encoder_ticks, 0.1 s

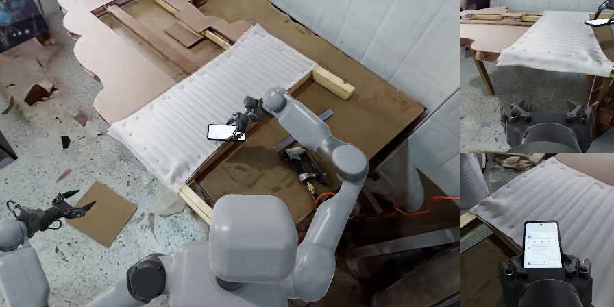R joints 47 63 -83 65 65 -23 -61, 604 25 141, 2 60 -80, 100 0 3, 82. L joints 126 -37 -112 -94 -39 23 74, 298 565 131, 70 -41 -58, -51 -86 0, 89. Camera -89 5 1184, 49 0 -87, 2 -100 1
2580,2761,1101,2790,2789,1785,1349,82,3479,1628,777,975,1606,2314,2894,89

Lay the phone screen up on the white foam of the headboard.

2569,2825,1085,2732,2823,1782,1370,40,3479,1628,777,975,1606,2314,2894,89
